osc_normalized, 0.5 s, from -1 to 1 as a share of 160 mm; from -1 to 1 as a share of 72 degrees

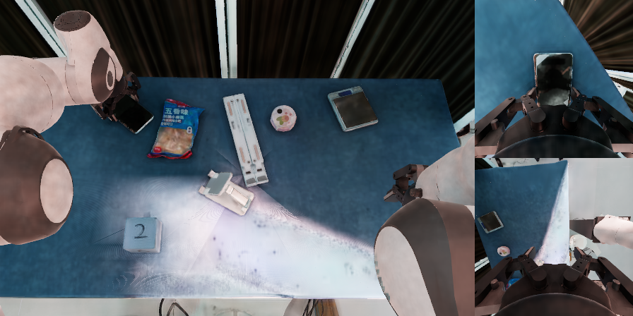R 329 -247 312, -1 0 -100, -100 0 1, 85. L 683 344 11, 0 0 -100, 81 -59 0, 73. Camera 208 -5 843, 38 2 -92, 7 -100 1

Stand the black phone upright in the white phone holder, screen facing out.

[0.000, 0.000, 0.000, 0.000, 0.000, 0.000, -1.00, -0.223, -0.289, 0.543, -0.109, 0.081, 0.031, 0.22]
